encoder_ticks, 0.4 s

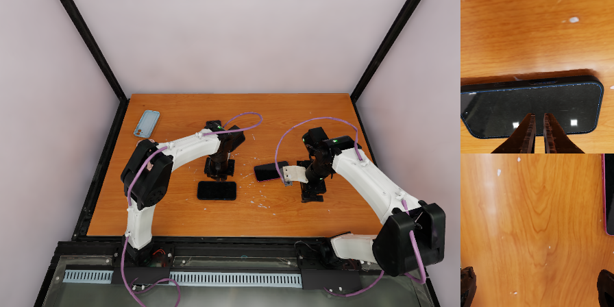R joints 15 76 58 -69 -7 -74, 204 -227 120, -1 13 -99, 100 -1 -1, 87. L joints -42 117 88 -66 3 -36, 264 56 55, -11 1 -99, -9 -100 0, 6. Camera -115 2 857, 52 2 -85, 1 -100 -2
2222,2918,2704,1260,1968,1209,87,1565,3382,3052,1296,2088,1636,6

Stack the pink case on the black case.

2222,2918,2704,1260,1968,1209,89,1822,3227,2877,1343,2027,2280,19
